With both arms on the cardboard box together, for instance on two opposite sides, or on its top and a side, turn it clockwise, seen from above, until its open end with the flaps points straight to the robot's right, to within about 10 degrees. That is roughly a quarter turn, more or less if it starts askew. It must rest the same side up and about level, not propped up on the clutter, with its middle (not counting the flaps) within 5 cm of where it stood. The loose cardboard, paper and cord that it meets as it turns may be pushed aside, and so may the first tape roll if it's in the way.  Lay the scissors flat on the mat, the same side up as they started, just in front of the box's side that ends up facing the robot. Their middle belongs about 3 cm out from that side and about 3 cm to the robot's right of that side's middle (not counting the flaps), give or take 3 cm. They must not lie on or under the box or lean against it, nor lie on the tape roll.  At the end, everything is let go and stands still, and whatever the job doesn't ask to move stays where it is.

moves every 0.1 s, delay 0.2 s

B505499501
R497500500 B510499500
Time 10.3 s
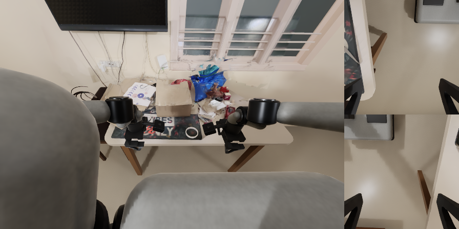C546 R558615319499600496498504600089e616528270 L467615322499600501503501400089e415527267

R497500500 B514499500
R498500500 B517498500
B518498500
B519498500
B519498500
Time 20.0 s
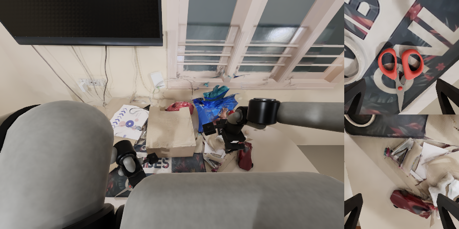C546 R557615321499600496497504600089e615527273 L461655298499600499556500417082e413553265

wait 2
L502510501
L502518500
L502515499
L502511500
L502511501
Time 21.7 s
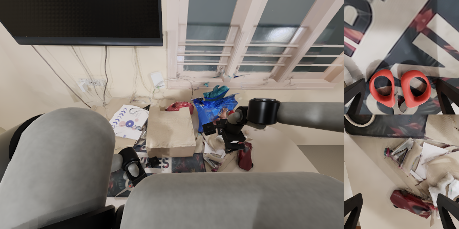C546 R557615321499600496497504600089e615527273 L462667299500600501557501418082e416563264

L499502498
L499502497
L499502497
L499502498
L499502498
L499502497
L499502497
L499502498
L499502498
L499502497
L499502497
L499502497499500500477
L499502497499500500477
L499500498499500500489
L499500498499500500491
L499500498499500500491
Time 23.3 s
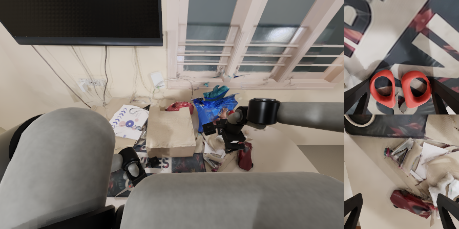C546 R557615321499600496497504600089e615527273 L462667299500600500557500418069e416563264

L500500498499500500491
L503487496
L506474494
L519477497500506501490
L527488503502513502490
L524496504502509499490
L524497505501510499490
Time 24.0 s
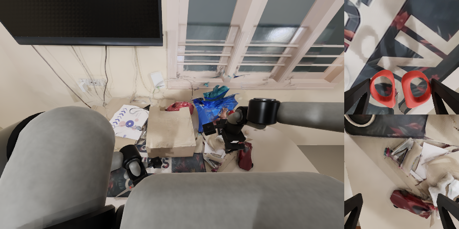C546 R557615321499600496497504600089e615527273 L467661296499600498553499415069e416561265

L526498506501515501490
L537498505500519499490
L536497508501519499490
L533496510503518501490
L534496509502518501490
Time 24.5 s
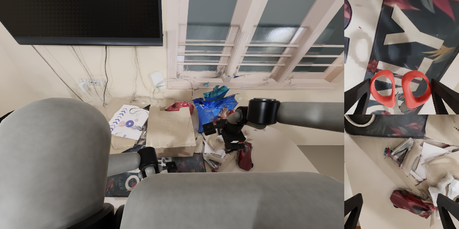C546 R557615321499600496497504600089e615527273 L480661296501600497532497405069e421566271

L536497507501519500490
L534497510502519500490
L534497509502518499490
L532497508502516499490
L524498507502512499490
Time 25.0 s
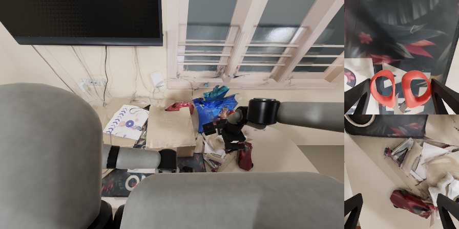C546 R557615321499600496497504600089e615527273 L498660298499600497497497400069e434566286

L516504506502506499490
L510509504
L507511501500501501490
L508510498
L508507499500502499490
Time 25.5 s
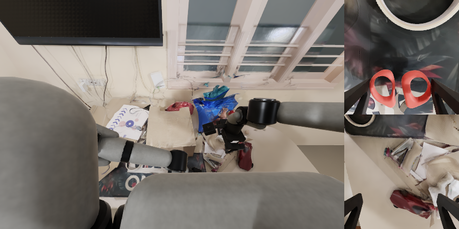C546 R557615321499600496497504600089e615527273 L506662300499600500484499401069e442566292

L505506499
L504506499
L505506499
L505505499
L505505499
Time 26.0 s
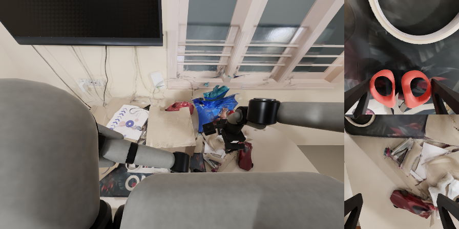C546 R557615321499600496497504600089e615527273 L509666301499600499482499402069e445568293

L504503499
L503502499
L502501499
L502501499
L502501499
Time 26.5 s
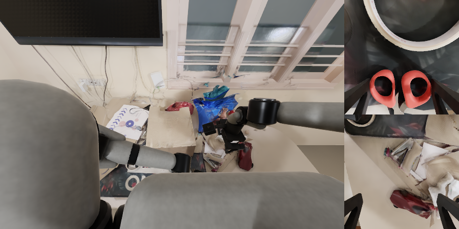C546 R557615321499600496497504600089e615528273 L509667300499600499482499402069e446570293

L502501500
L502501500
L502501499
L502501499
hold
L502501499
L502501500
hold
L502501499
R497502504500495501460 L502501499500501500514
R494504509501490503460 L502501500500501500510
R495505509500490502460 L502494501501501499507
R500500500500500500460 L500500500500500500500 B500500500
R500500500500500500462 L500500500
R499500501500498501479
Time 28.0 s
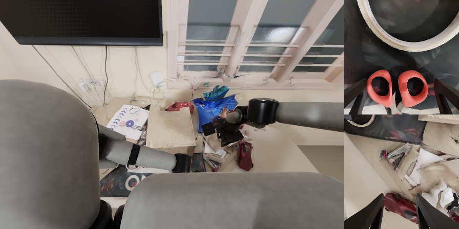C546 R556616323497600496488503599030e615528273 L510667299499600498482498402078e446570293

hold
L498499501
L498499501
hold
hold
hold
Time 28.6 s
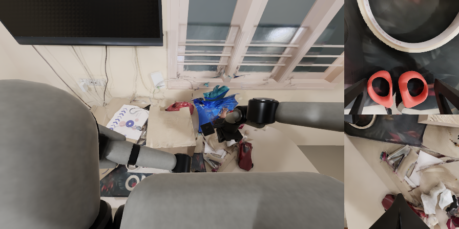C546 R554616323495600496487503599000e615528273 L510667299499600498482498402078e446570293

hold
L500494501
L500488501
L500484502
L499485502
Re496492503 L498485502
Re495490504 L499485502500499499500
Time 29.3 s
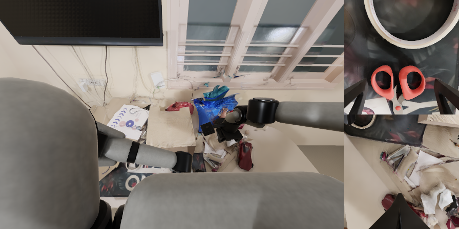C546 R554616324495600496486503599000e615528273 L510662299499600498481498402078e445568293

R500499502 L498484502
R496500501 L497485502500497499500
R498501499 L498485502500497499500
L498485502500497499500
Re495491503 L498485501
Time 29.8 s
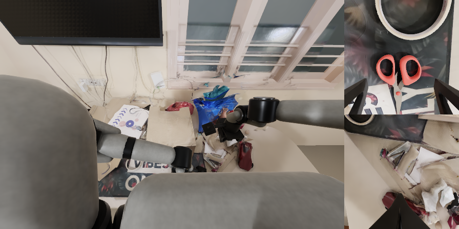C546 R556616324497600496487503599000e614525273 L510655299501600498483498401078e442564294

Re495490503 L498484503500497499500
R502499503 L498488503
R501499503 L496488504500497499500e495489501
L495487504499496498500e492487500
L495485509501495497500
